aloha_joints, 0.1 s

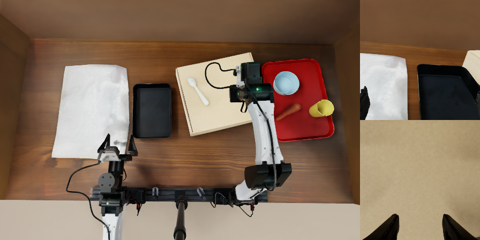R joints 3 110 105 -68 5 -2, 429 -239 197, 29 -4 -96, 6 -100 6, 41. L joints 2 1 1 -5 2 -6, 243 242 184, 100 -4 -8, -3 -99 12, 95. Camera 154 0 1056, 18 0 -98, 1 -100 0
[0.035, 0.013, 0.012, -0.086, 0.041, -0.098, 1.00, 0.046, 1.913, 1.834, -1.188, 0.080, -0.031, 0.43]

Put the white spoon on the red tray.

[0.035, 0.013, 0.012, -0.086, 0.041, -0.098, 1.00, 0.136, 2.027, 1.969, -1.263, 0.033, -0.116, 0.43]
